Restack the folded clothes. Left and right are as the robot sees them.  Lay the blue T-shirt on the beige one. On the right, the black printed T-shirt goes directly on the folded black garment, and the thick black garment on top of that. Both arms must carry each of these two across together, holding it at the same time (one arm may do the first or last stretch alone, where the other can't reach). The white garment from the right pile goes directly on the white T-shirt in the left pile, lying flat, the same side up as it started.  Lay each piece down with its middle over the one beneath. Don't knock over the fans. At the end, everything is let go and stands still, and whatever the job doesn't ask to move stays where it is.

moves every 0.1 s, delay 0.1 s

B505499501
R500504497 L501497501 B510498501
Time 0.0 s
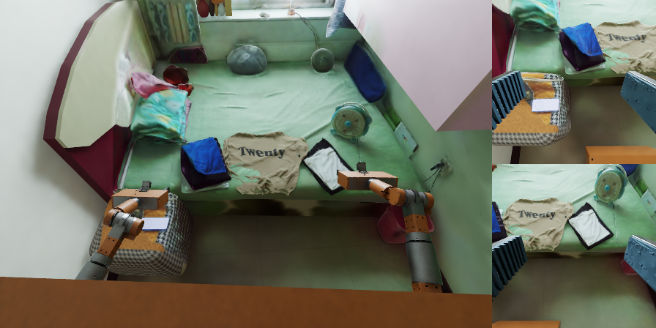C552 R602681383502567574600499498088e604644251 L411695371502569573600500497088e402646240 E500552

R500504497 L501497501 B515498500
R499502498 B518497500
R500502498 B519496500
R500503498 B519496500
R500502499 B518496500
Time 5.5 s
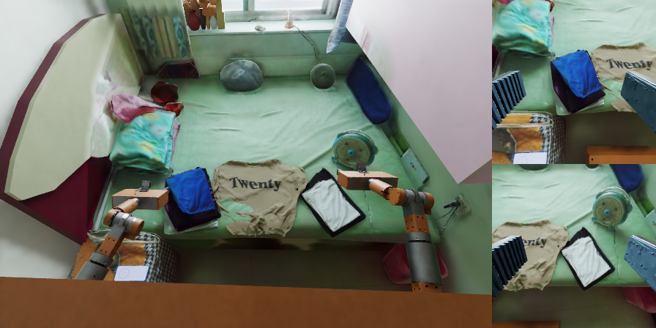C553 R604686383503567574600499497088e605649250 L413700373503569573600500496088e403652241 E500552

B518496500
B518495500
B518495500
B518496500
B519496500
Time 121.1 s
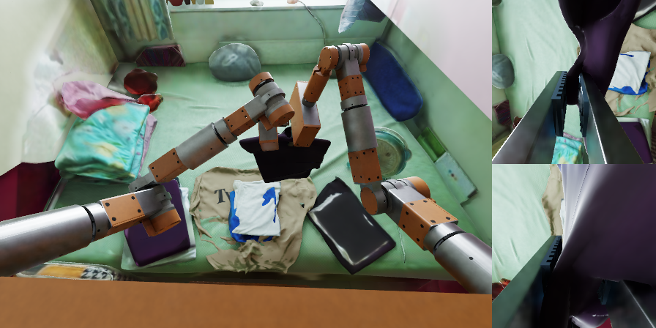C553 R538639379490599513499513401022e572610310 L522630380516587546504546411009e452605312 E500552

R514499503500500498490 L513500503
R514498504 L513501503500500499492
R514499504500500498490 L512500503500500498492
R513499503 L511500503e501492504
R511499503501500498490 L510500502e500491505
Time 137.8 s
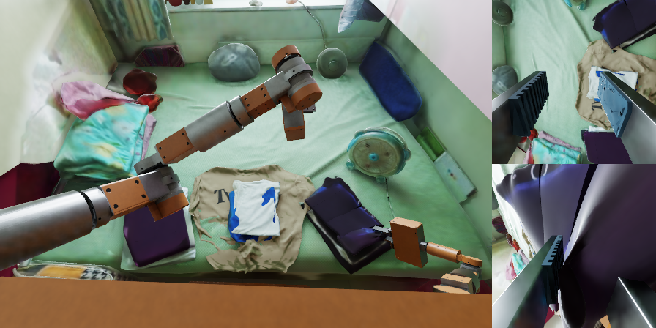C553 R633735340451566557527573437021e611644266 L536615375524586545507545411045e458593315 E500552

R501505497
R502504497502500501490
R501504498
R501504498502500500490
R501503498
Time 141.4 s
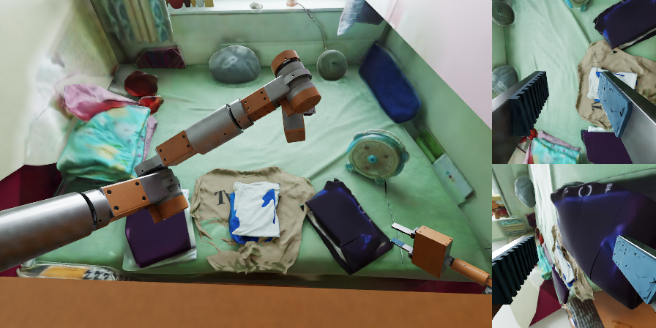C553 R643719333447547571522588458072e635642237 L534618374524586545508545411045e456596313 E500552

R499478467495497503505e644399468 L500508500e504511503
R498494471494498503500e627415483 L501509499e503515507
R499505474493499503500e609430495 L500509500e502517509
R499511472492500503500e587439503 L500510501e502516507
R502510475493500501500e563448510 L500506501e502510505
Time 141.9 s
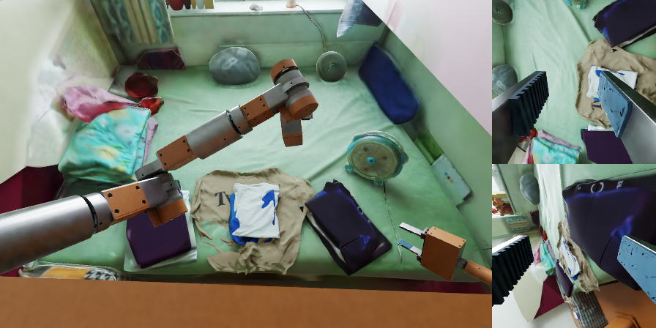C552 R642710328446546570519588457076e655627224 L535619376524586545507545411045e456595315 E500552

R500503491e536462521
Re527465525 L500496499
Re528465525 L500493499
Re529465524 L500495500
Re528465524 L500497500
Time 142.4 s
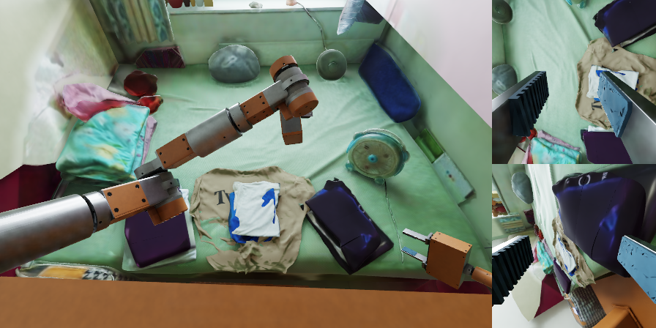C553 R642713323445549567521587454076e662624220 L533621375523586546508545411045e455598313 E500552

Re528466524
Re528466524
Re528466524
Re528466524
Re528466524
L496506502500498500500e499503499
L485521508499495500500e491514497
L469542514499491500500e480529494
L451565516499488500500e468545488
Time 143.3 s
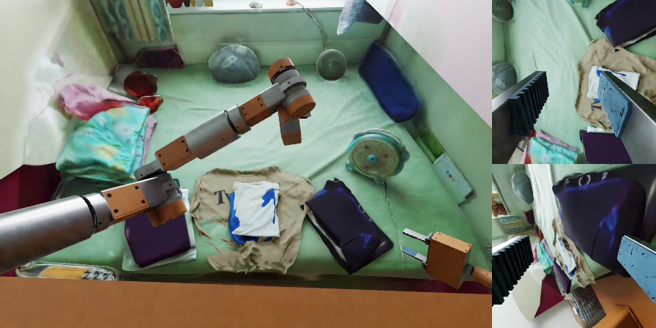C553 R642713323445549567521587455076e662624220 L525631379520586547517545412045e448608309 E500552

L437583512499486501500e459555480
L421600503499483503500e451563469
L410610490499483504500e445566457
L402615474499485506500e439564444
L396614456500486508500e435558433
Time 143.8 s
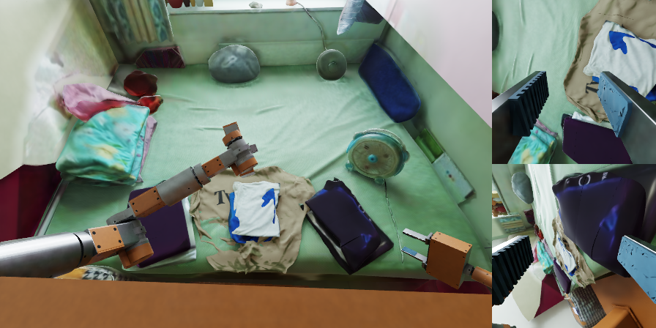C553 R642713323445549567521587455076e662624220 L486679379502586551537547420045e425633292 E500552

L395606439500489510500e432549424
L398595425500493511500e432536418
L405581416500497510500e433524415
L415566411500500510500e436511417
L427550411500503509500e442499424
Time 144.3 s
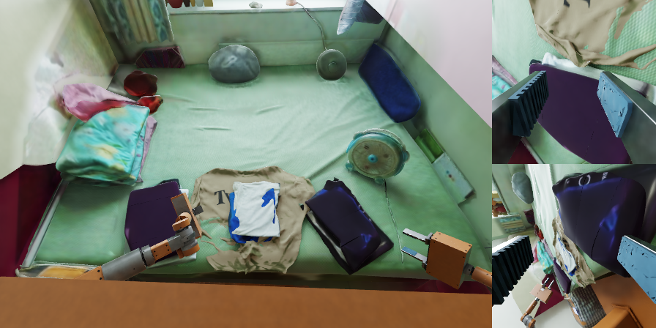C553 R642713323445549567521587455076e662624220 L434724344481582553537556426045e391650255 E500552

L440537416499505507500e448491433
L451526426498506506500e456486445
L464518437498506505500e465484457
L475510453498504503500e475486470
L486505473498503501500e485491483
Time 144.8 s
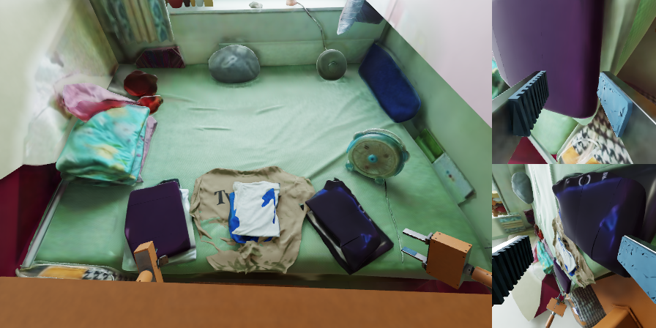C553 R642713323445549567521587455076e662624220 L410736309478581554524558423045e369646229 E500552

L495502490e494496493
L499501497
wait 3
L500501501
L499502502
L499502502
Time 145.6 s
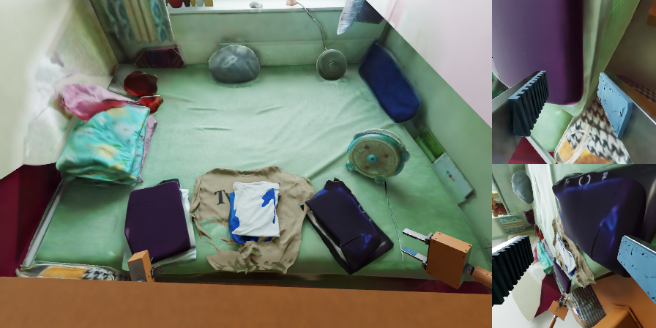C553 R642713323445549567521587455076e662624220 L409737306479582554523557422045e366645225 E500552

L499503502e507502492
L499503502e508503491
L499503502
L500503501
L499503501
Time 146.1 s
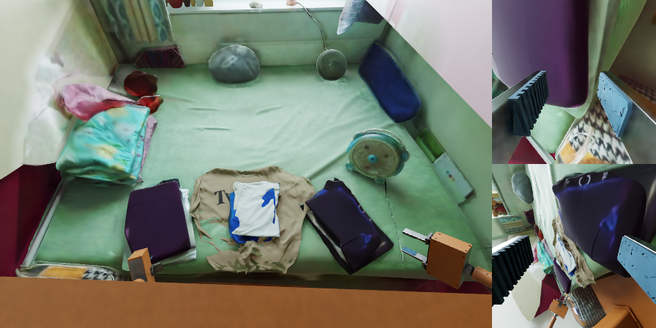C553 R642713323445549567521587455076e662624220 L408739308479581554523558422045e368645224 E500552

L499502501
L499502502
L499503502
L499503502501500500500e504502498
L499503502e505502497
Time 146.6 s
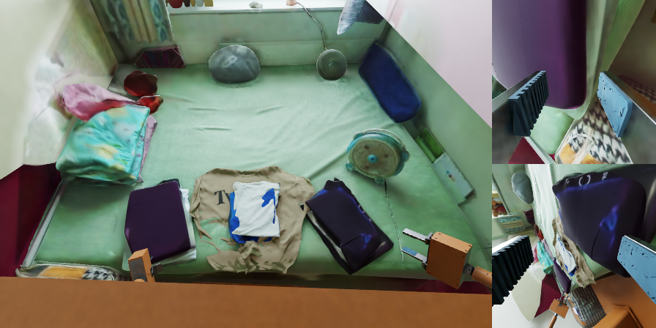C553 R642713323445549567521587455076e662624220 L408740309479581555523558422045e368645224 E500552

L499503501
L500502501
L500502501
L499503502
L499504502
